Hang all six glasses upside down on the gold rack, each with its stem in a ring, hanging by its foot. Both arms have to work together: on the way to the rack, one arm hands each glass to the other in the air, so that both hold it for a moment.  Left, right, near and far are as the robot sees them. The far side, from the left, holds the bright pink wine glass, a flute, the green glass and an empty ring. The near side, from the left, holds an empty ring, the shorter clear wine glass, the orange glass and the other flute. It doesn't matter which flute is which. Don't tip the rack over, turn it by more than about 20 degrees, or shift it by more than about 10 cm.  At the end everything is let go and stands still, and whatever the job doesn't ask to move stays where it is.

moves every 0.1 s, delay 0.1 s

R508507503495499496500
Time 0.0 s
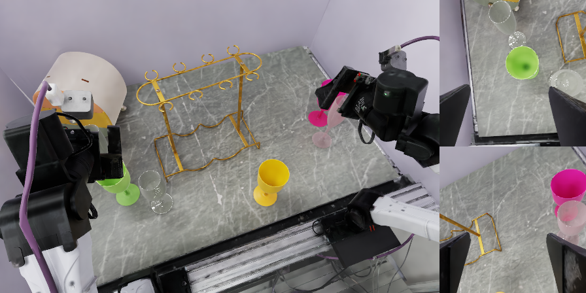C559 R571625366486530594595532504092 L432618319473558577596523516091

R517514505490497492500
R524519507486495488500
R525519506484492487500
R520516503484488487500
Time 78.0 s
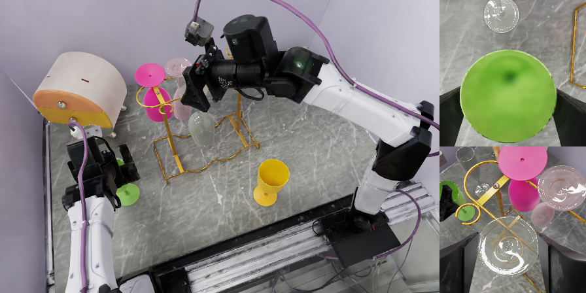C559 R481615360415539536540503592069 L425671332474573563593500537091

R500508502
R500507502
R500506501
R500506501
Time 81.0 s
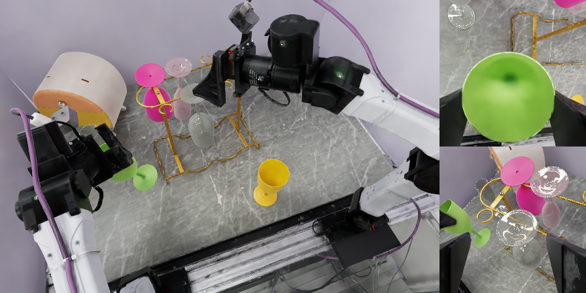C559 R493603356413519545549533581091 L439635325498565576586462534082

R516476504482513526500 L539467486508500471490
R516478504482513526500 L540467486509500471490
R516479504482513526500 L540466488509501470490
R516480505482513525500 L539465489509500470490
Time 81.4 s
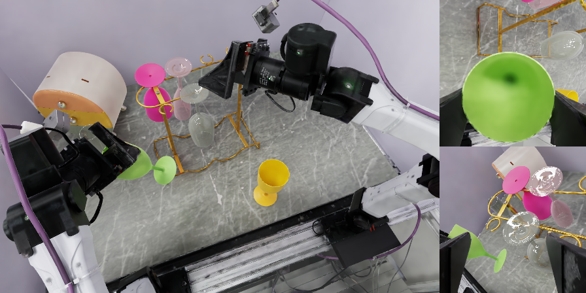C559 R496601357416511553550555567091 L448626321511556582575441530082

R517480505482513526500 L538465491509500470490
R516481504482512525500 L537464493509500470490
R516484504481512525500 L535464496510500471490
R516484503481512525500 L533463500511500471490
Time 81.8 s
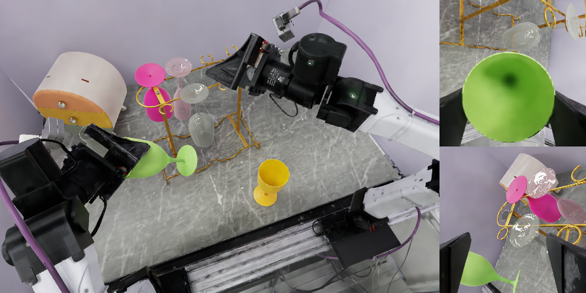C559 R500599359422505562544574550091 L458617318522545587557422526082

R517485503481512525500 L531464506512500472490
R517487503481512525500 L529468511511500471490
R515487501481512525500 L523472519510498471490
R514488500481511525500 L518472525510497472490
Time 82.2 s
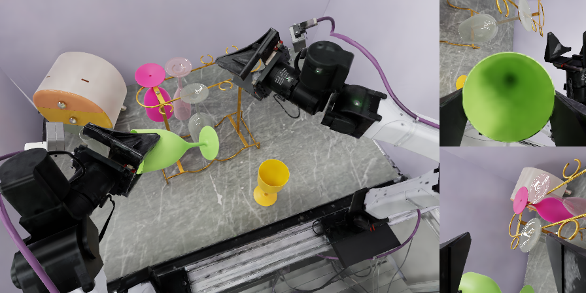C559 R505598361430501572533589530091 L468607317531528591537408515082

R513490500482510523500 L512473530509494475490
R513491500484509521500 L506475530509492478490
R512492500487508518500 L502478528508492481490
R509492499491506513500 L497485523506492486490
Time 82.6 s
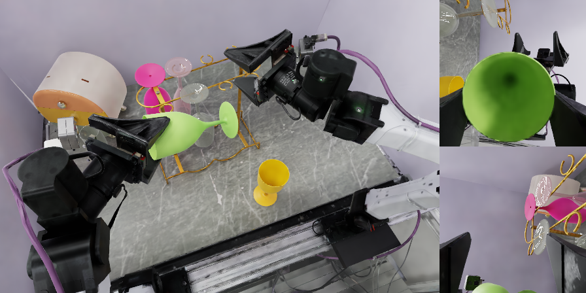C559 R507597362438501578518597514091 L474600322535514593518402508082

R507493498492505511500 L496488521505493488490
R506494498493504509500 L497490519505494490490
R506495497494503509500 L499494519504495491490
R506496497494503508500 L499496519503495491490
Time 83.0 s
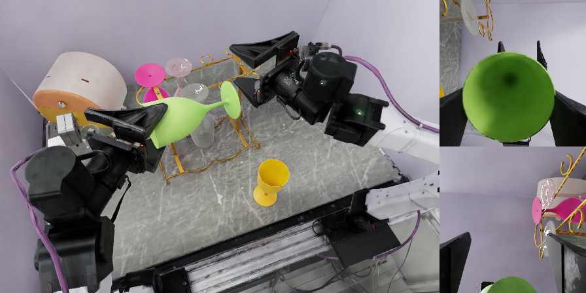C559 R509596362442500581510599507091 L474596325532506594510401503082

R506497497494502507500 L499496519503495492490
R506497497494502507500 L499497518503495492490
R505497497495502506500 L499498517502496493490
R505498496496501504500 L498500514502496494490
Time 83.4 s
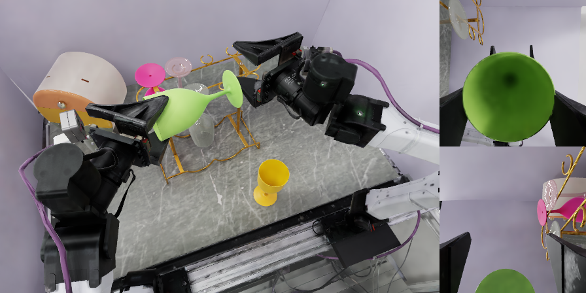C559 R510595363444500583503600502091 L475594328531502595504400501082

R503500496498500502500 L497501512501497496490
R503500495 L497503511500497497490
R502501495 L497505510500498497490
R502500495 L498504509500498497490
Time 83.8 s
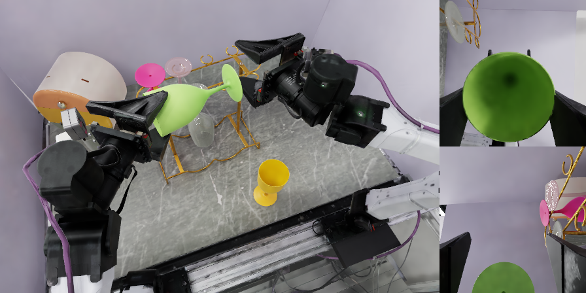C559 R510595363445500583502600501091 L474594330530502595503400501082

R502500496 L498504508
R501501498 L498503507
R500503499 L499502505
R499504500 L500501503
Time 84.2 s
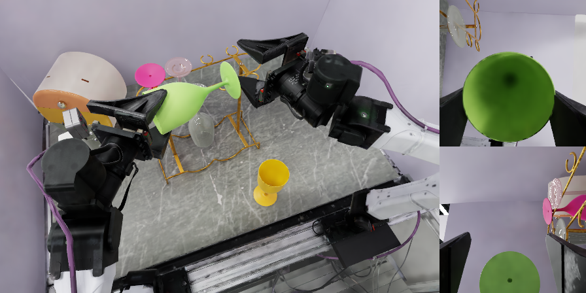C559 R511594362444499583500600501091 L474595331528501596500400501082

R499504500
R499503500
R499502500
hold
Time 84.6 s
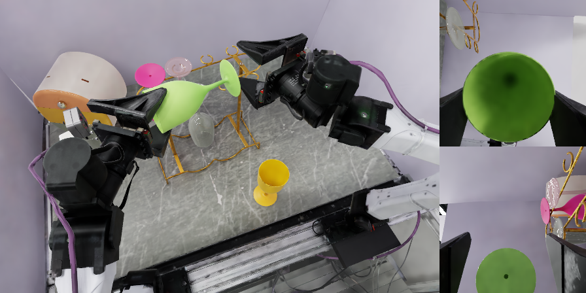C559 R511595361444500583501600500091 L474595332528501596500400501082

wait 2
R496499496500499500500
R494497492500497500500
R490498486500496500500
R490497484500495500500
R490496484500495500500
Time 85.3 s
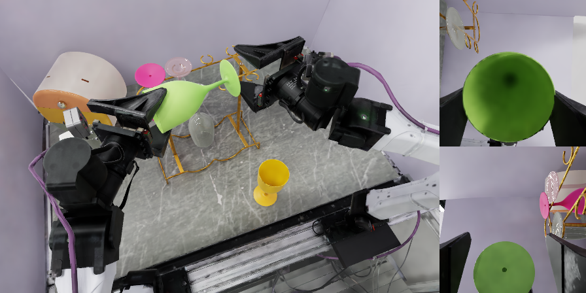C559 R509595358441501581502600500091 L474595332528501596500400501082

R492496488500496500500
R494495490500497501500
R495494492500497501500
R495494492500497502500
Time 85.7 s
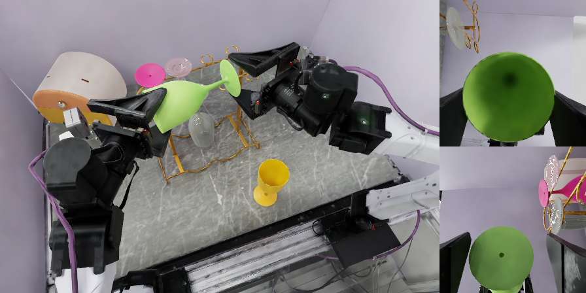C559 R506596353437502578503600500091 L474595332528501596500400501082

R495493492
R495493491500497502500
R495493492500497501500
R495493494
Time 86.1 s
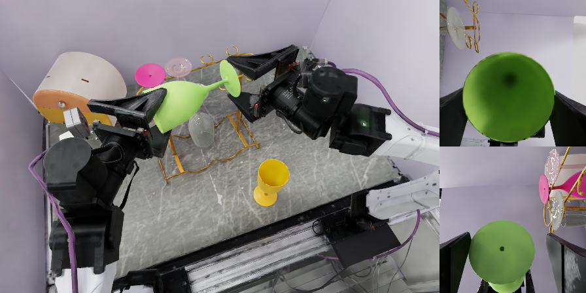C559 R506596352437502577503600500091 L474595332528501596500400501082

R497493497
R497493498
R498492498
R497492498
R497492498
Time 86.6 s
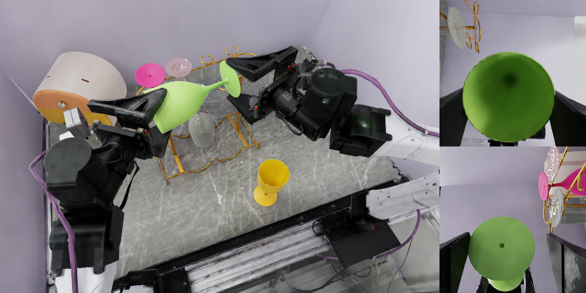C559 R505596351436502577503600499091 L474595332528501596500400501082

R498493499
R498497499
hold
hold
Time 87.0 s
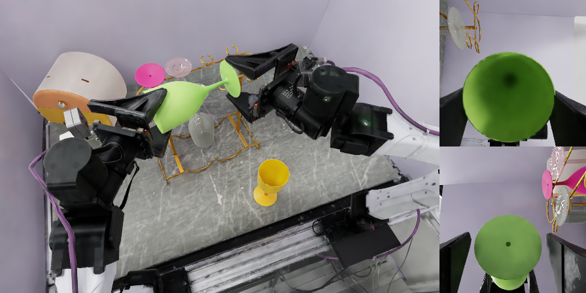C559 R505595351436502576502600500091 L474595332528501596500400501082

hold
hold
hold
hold
R501499501501500501460
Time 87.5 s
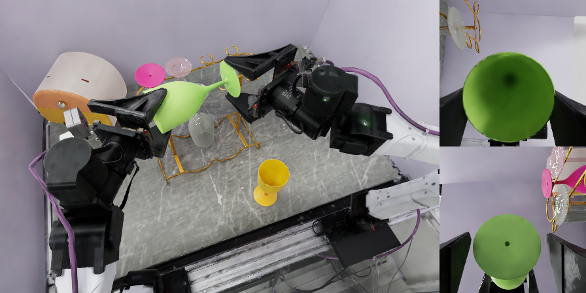C559 R505595351435502576502600500091 L474595332528501596500400501082

R501499501501500501460
R501499501501500501460
R501499501501500501460
R501499501501500501460
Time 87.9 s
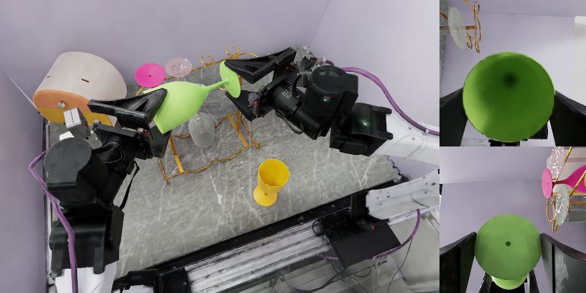C559 R505595351435502576502600500075 L474595332528501596500400501082

R500499500501500501460
hold
hold
hold
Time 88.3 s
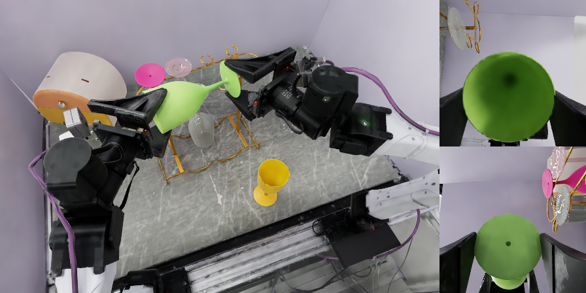C559 R505595351435501576502600500075 L474595332528501596501400501082

hold
hold
hold
hold
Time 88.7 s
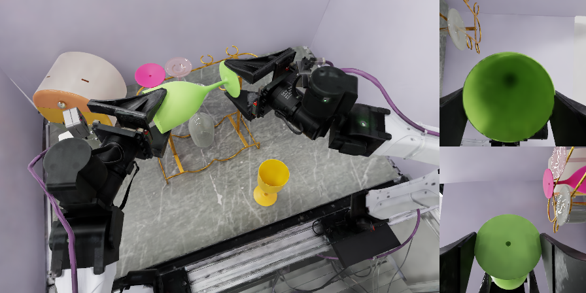C559 R504595351435501576501600500075 L474595332528501596501400501082

L500500500499500499514
L500500500499500499511
L500500500499500500510
hold
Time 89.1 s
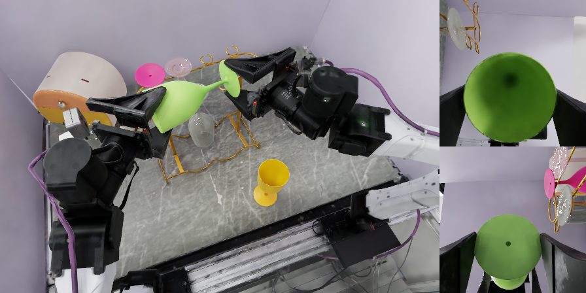C559 R504594351435500576501600501075 L474595332528501596500400501091

R501502501
R502502501
R501502501
R502501501 L490498497501497501500
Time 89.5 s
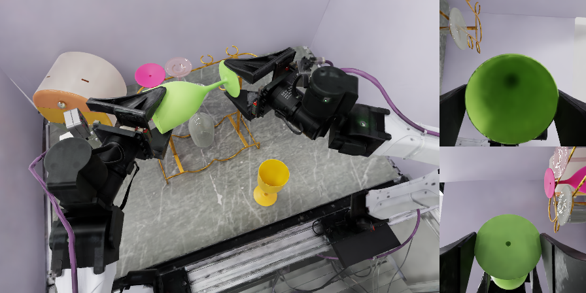C559 R504595351435500576501600501075 L474596332528502596500400502091

R504501501 L480497494501493501500
R503497509501501498490 L466496490501488501500
R502494516504501496490 L458496486502484501500
R501493519505501495490 L465496485502487501500
